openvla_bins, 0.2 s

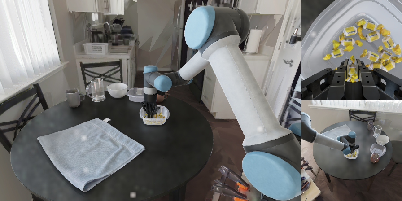R -4 94 1074, -1 91 41, 73 29 -62, 16. Camera 551, 1 -91 -41

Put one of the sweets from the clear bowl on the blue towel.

128 120 125 128 128 128 1
